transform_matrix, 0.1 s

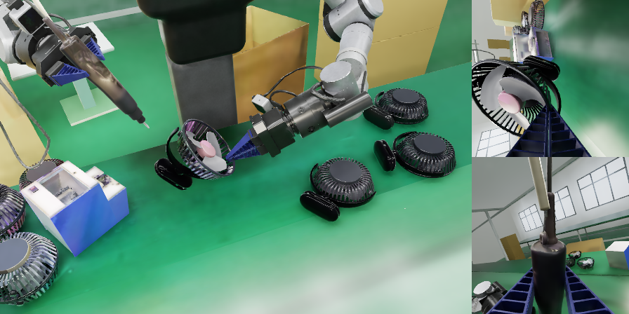R 320 -273 402, 86 44 24, 50 -80 -32, 37. L 337 -58 128, -13 -91 -39, -7 40 -91, 4. Camera 933 -214 700, -70 20 -68, 33 94 -6
right matrix: -0.054 0.504 0.862 0.320 -0.398 -0.802 0.444 -0.273 0.916 -0.320 0.244 0.402; gripper: 0.037
left matrix: -0.990 -0.065 -0.126 0.337 0.090 0.398 -0.913 -0.058 0.110 -0.915 -0.388 0.128; gripper: 0.004

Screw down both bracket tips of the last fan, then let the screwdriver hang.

right matrix: -0.052 0.438 0.898 0.307 -0.338 -0.853 0.397 -0.290 0.940 -0.283 0.192 0.403; gripper: 0.000
left matrix: -0.984 0.045 -0.175 0.343 0.173 0.512 -0.841 -0.047 0.052 -0.858 -0.511 0.124; gripper: 0.000
